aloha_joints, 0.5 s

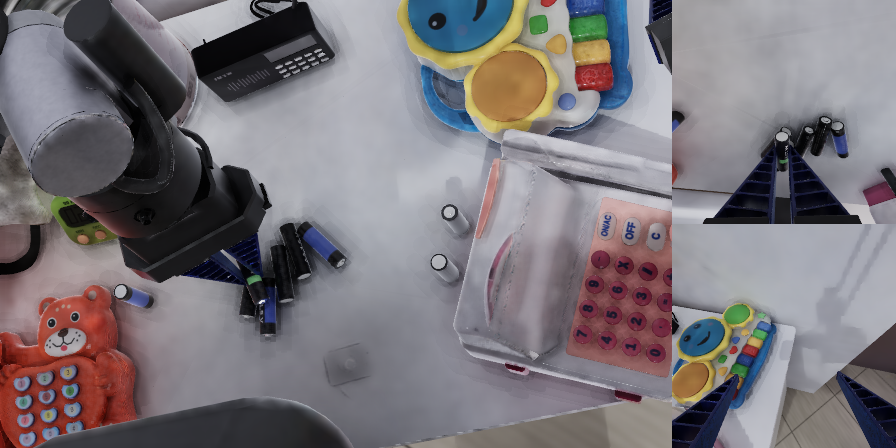R joints -17 -47 -29 -132 -60 91 -82, 436 -326 152, 78 20 -59, 25 -97 0, 103. L joints -86 51 -67 -94 101 91 11, 332 97 25, -18 -5 -98, 27 -96 0, 13. Camera 93 -200 835, 30 24 -92, -16 -94 -30
[-1.509, 0.890, -1.176, -1.633, 1.771, 1.596, 0.189, 0.13, -0.303, -0.823, -0.509, -2.299, -1.047, 1.594, -1.424, 1.00]

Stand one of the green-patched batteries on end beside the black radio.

[-1.503, 1.035, -1.104, -1.848, 1.730, 1.500, 0.208, 0.00, -0.303, -0.823, -0.509, -2.299, -1.047, 1.594, -1.424, 1.00]
